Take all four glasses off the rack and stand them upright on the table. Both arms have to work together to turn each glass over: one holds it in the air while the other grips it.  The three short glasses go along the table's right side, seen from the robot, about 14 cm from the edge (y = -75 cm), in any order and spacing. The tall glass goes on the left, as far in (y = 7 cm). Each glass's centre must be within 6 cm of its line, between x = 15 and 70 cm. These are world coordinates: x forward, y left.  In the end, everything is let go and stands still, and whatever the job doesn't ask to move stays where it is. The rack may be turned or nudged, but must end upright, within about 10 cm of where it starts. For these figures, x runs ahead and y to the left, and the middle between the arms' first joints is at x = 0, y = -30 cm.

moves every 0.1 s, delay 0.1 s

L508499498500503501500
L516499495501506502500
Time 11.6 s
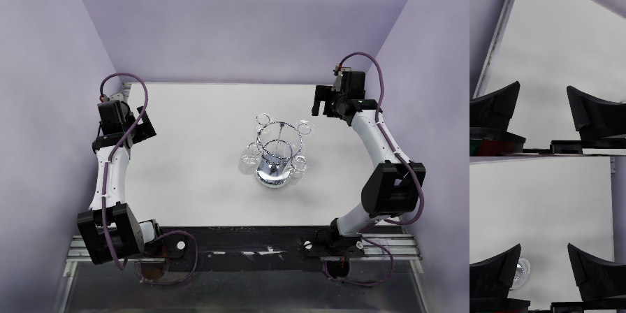C559 R589685411503564577600501496087 L420690386491562578594479528086

L535496489503514504500
L552492483505522506500
L569486474509530507500
L578484469512536508500
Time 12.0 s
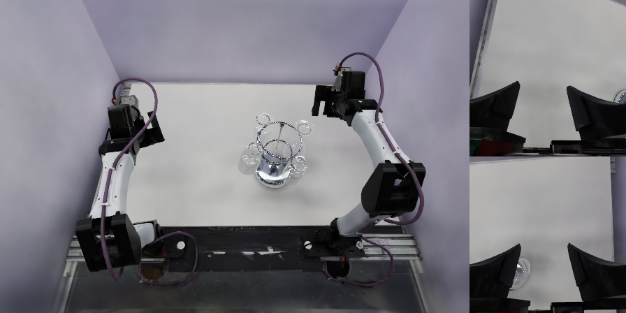C559 R589685411503564577600501496087 L430690383500561579597481515086

L583486463513540507500
L584487460514543506500
L582487459516544504500
L581487458518545503500
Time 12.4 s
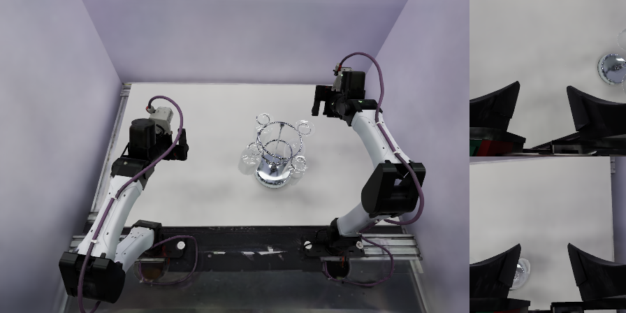C559 R589685411503564577600501496087 L455686372530552580595488472086

L581484460521544501500
L582480462523543498500
L573478469522537496500
L564477475521531494500
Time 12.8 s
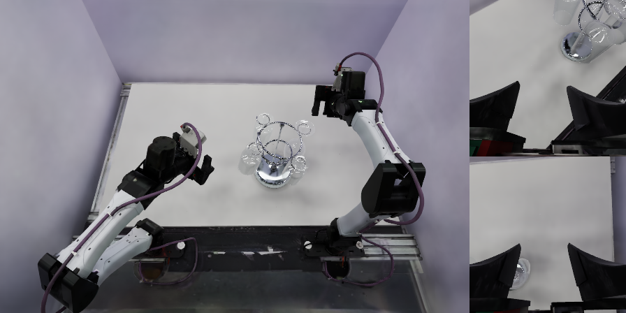C559 R589685411503564577600501496087 L480685359564542565572497431086

L546477486518521494500
L534480492514514494500
L520483498510508495500
L511486500507504496500
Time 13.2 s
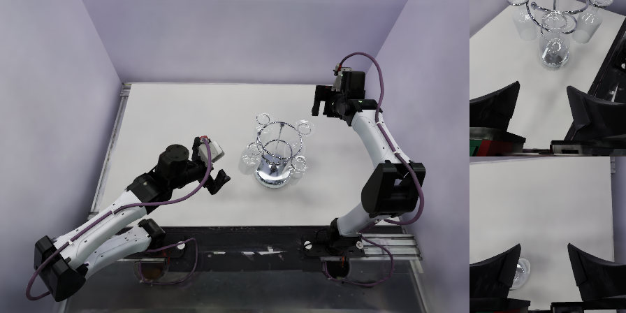C559 R589685411503564577600501496087 L494682353578532554555505417086

L507489501505502497500
L506491500504502497500
L505491500504502497500
L505492501504502497500
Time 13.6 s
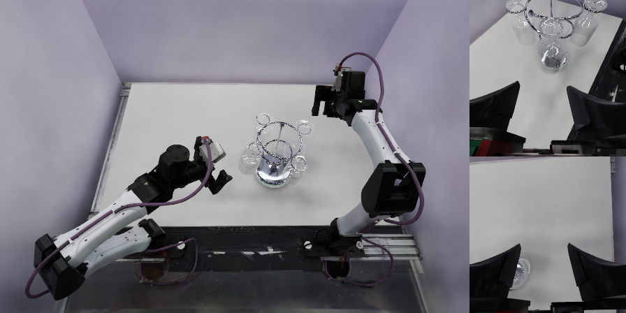C559 R589685411503564577600501496087 L495681353579530553554506416086

L504493500503502498500
L503496500
L502498499
L502499499
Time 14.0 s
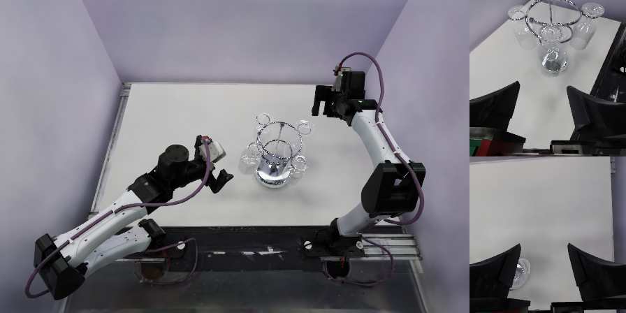C559 R589685411503564577600501496087 L496679354580527553553507416086

hold
hold
hold
hold
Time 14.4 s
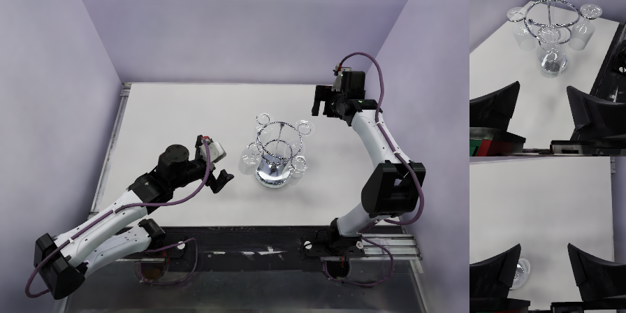C559 R589685411503564577600501496087 L496679354581527553553507415086

hold
L502501501
L505502502
L513504505500499500500
L519504508
L525505512501496499500
L528505516501494498500
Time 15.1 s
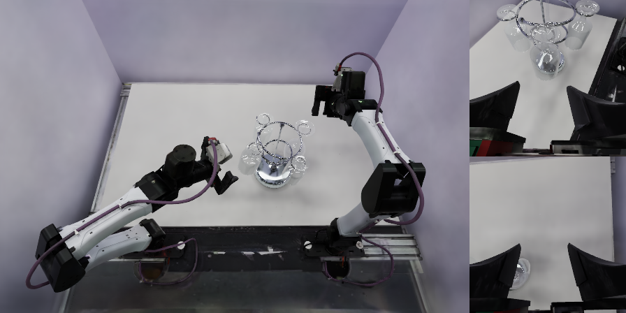C559 R589685411503564577600501496087 L501682354582529549550508413086

L528502519502493497500
L528499521502493496500
L526495522503493495500
L525490523503494493500
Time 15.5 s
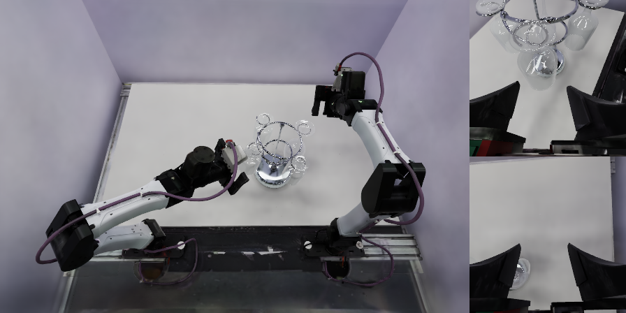C559 R589685411503564577600501496087 L510689356580533550550508414086

L524485522504495492500
L522481522504495492500
L518479519504496492500
L515479516503496493500
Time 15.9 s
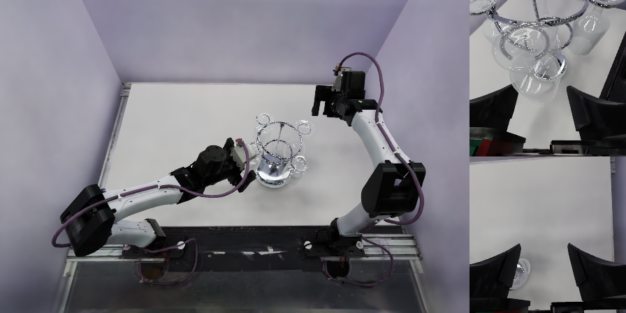C559 R589685411503564577600501496087 L516693360579533551552509415086

L510479512503497493500
L507480510502497494500
L504481508502497494500
L504482507502497495500
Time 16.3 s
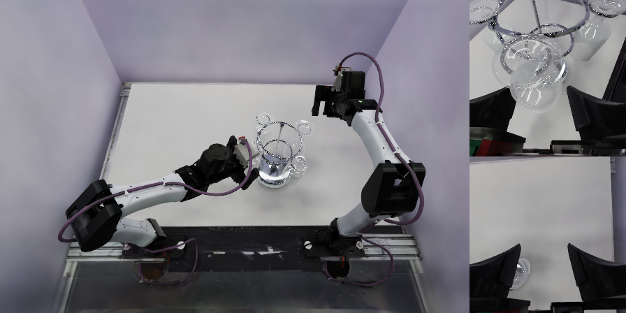C559 R589685411503564577600501496087 L518692362580531552552509415086

L503483507502497495500
L503484507501497496500
L503486506501497496500
L501489505501497497500
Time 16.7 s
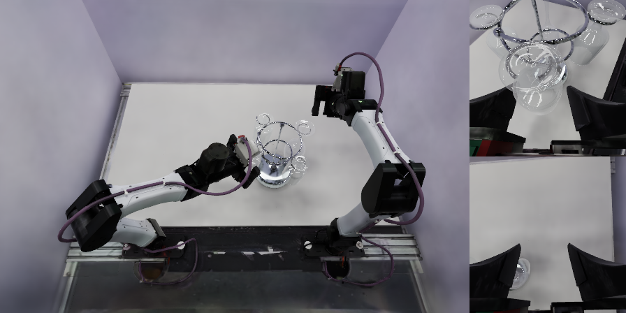C559 R589685411503564577600501496087 L519690363580528553553508416086

L500496503
hold
hold
hold
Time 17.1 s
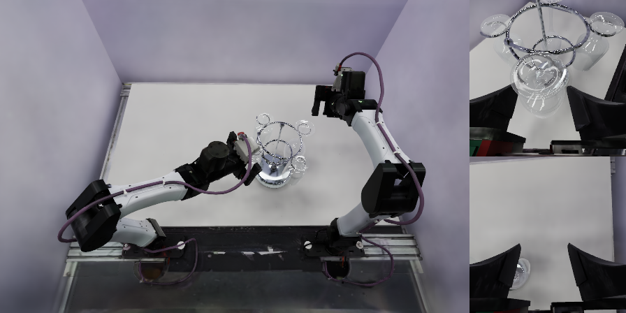C559 R589685411503564577600501496087 L519688364579526555555508417086

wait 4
L500502499
hold
hold
hold
L500501499500501501468
L500501499500501501468
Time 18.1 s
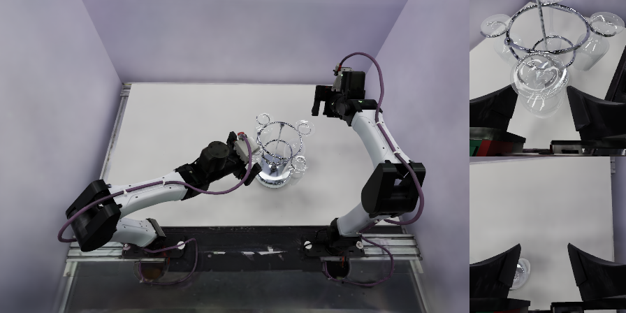C559 R589685411503564577600501496087 L519688364579526555555508417082

L500501499500501501478
L499501500500500501488
L499501500500500501488
L499501500500500501488
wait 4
L499500501
L499498501
L498497502
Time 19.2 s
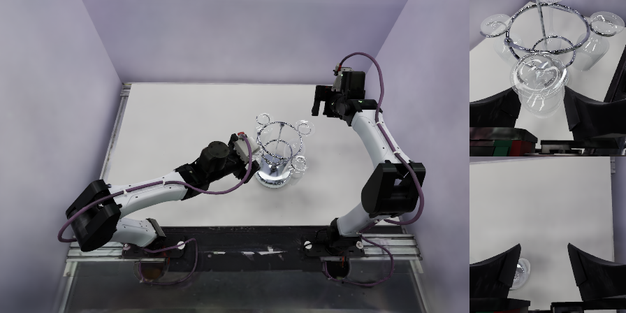C559 R589685411503564577600501496087 L519688364579527555555508417068

L498495503
L497494503
L496493502
L494492500
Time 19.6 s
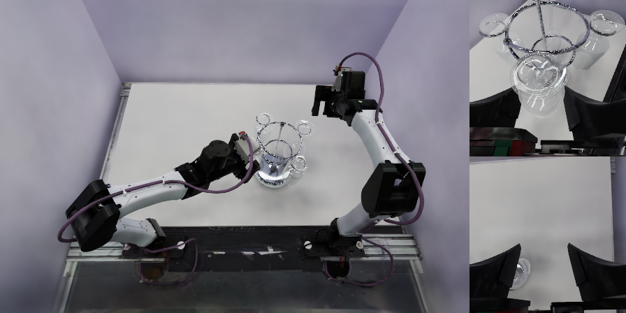C559 R589685411503564577600501496087 L519688364579528555555508417068

L492491498
L488490496
L485489494
L483488492501500497490
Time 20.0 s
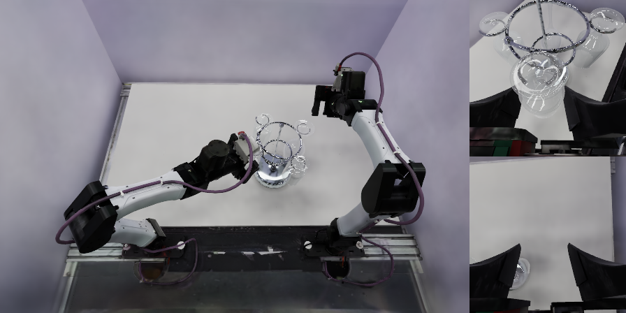C559 R589685411503564577600501496087 L517687363578530555555508417068

L483488491501501497490
L484492492501501497490
L485495494
L489498496
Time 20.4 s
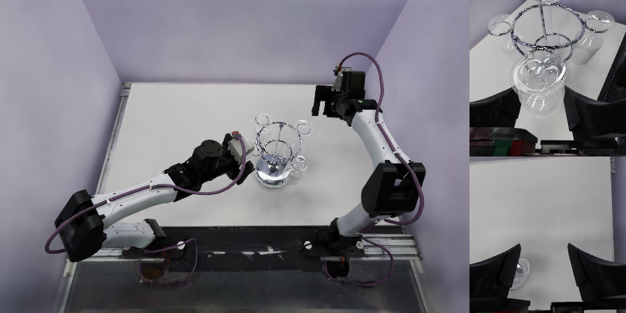C559 R589685411503564577600501496087 L513684361579529554554508416068

L492498498
L494497500502500497490
L495496501502500497490
L496495501503500497490
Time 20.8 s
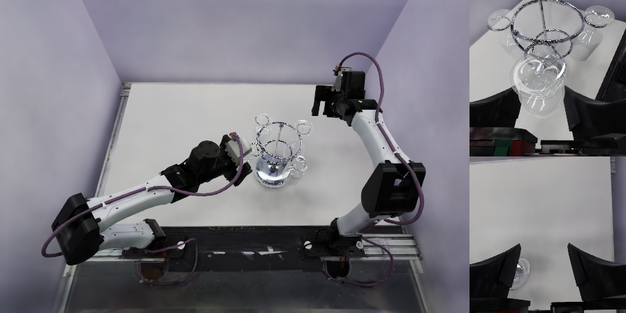C559 R589685411503564577600501496087 L512685360579531553554507416068

L496495501503500496490
L497494501503500496490
L497494501503500496490
L498492502503500496490
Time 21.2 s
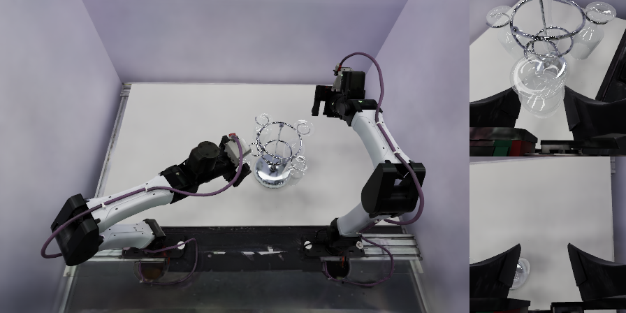C559 R589685411503564577600501496087 L511686359579531553554507416068

L500491503503500496490
L502492502502500496490
L502495501
L501498500
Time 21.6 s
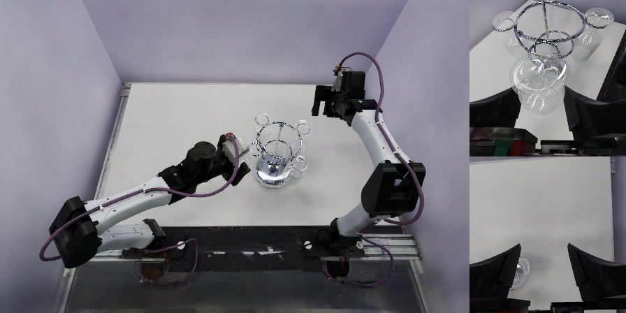C559 R589685411503564577600501496087 L511684360579528554554508416068

hold
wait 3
L497501498
R499499500 L494501497
R494491495502503503500 L486498494498497498490
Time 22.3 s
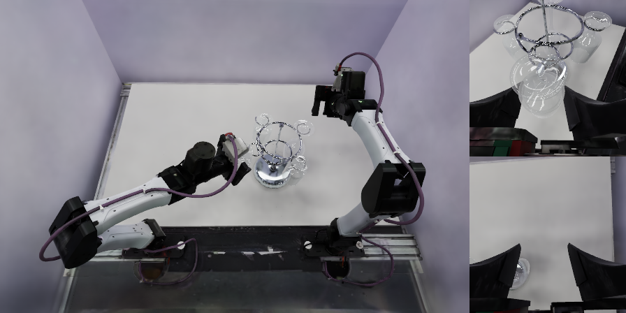C559 R589685411503564577600501496087 L511683360580526554554508416068

R488484491505506505500 L479495492496494496490
R476468481510511511500 L471488493491487490490
R464451472515514516500 L467483496485481485490
R455433464521517523500 L467476503479474477490
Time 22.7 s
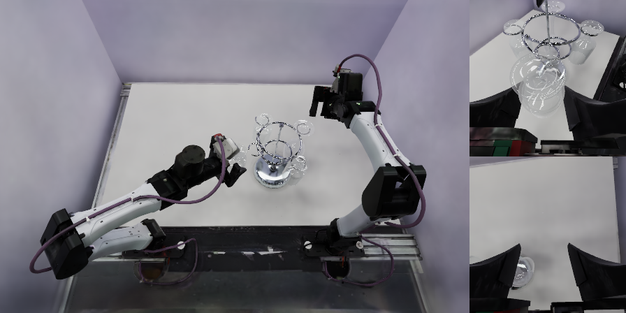C559 R585684409503562578600505492087 L505678357580520557558502419068

R453425460525518528500 L468473510473469471490
R453429456524518534500 L476468517470467465490
R454434456524516538500 L482459523469466461490
R455437456522513544500 L491446530472466456490
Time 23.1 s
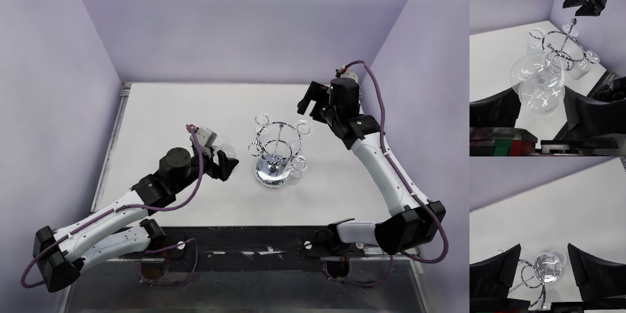C559 R567663395498544590594531487087 L497671357568514572572469438068

R456438455521510548500 L497440533474467453490
R456440455517507553500 L504442536475468451490
R455441455514504557500 L509445538476469450490
R451449457507500558500 L513446535479472448490
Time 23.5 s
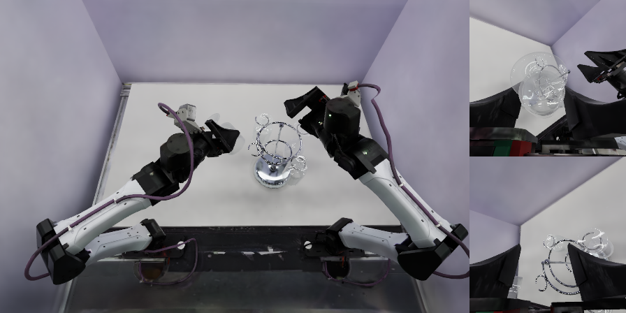C559 R549646379486523596573569494087 L497656366547508588564428472068

R448456460502497559500 L515447533481473447490
R450467467497496553500 L512454526485476452490
R453475472494496548500 L509458522489479456490
R466482483494499536500 L503471514492484467490
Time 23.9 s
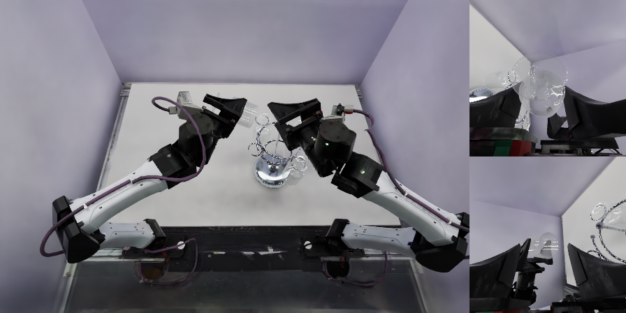C559 R530636365469510595531595500087 L505643374530506595527404498068

R475488490494500527500 L500481509494488476490
R489491498496502517500 L499488505496492486490
R497493500498503511500 L500492502497495492490
R500495501499502507500 L502495501498496496490
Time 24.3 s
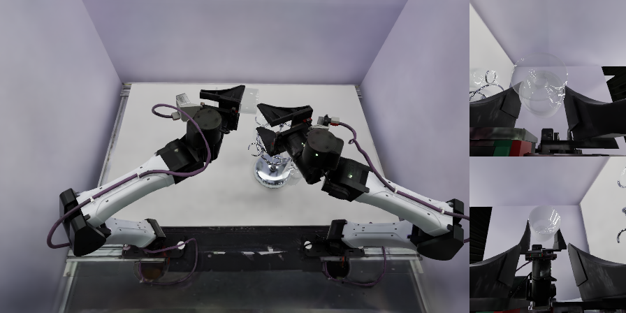C559 R522633361465507593508600496087 L506638376521505598504400504068

R500496500500502504500 L503497500498497499490
R499498500 L504497500
L504497500
L503498500
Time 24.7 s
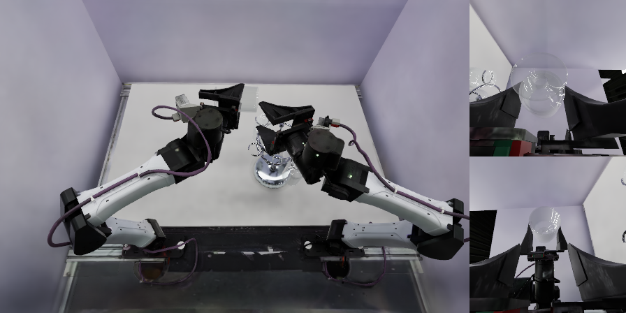C559 R523632361466506594504600496087 L506637376519505598501400505068

L501502500
L500504500
L500504500
hold
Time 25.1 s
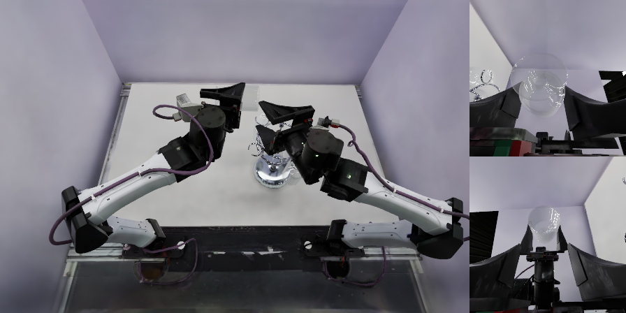C559 R522632361467505594503600496087 L507636376518506598502400506068

hold
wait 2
R499501504
R497501507500500501500
R495501515
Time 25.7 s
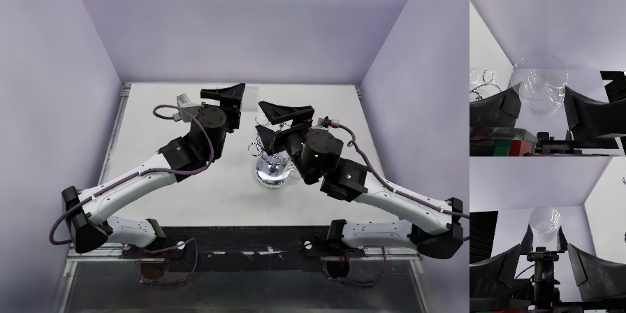C559 R522632361467505594503600496087 L507637376518507598503400506068

R493500521499500502500
R492499529
R490496532500499504500
R490489529501498505500
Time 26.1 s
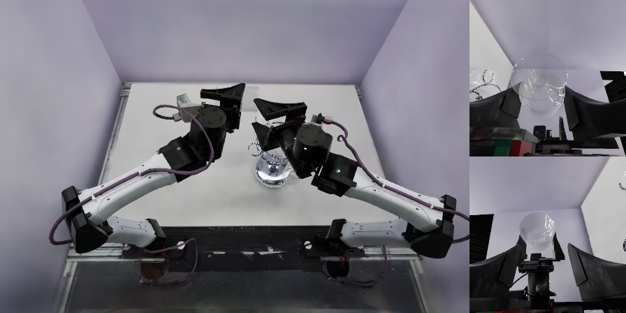C559 R520636368469508595505600493087 L506637376517507598503400506068

R491482527502498506500 L501498500
R494485523502499504500 L503497499
R496487519502499503500 L503497499501502498490
R499487511502498502500 L502496499
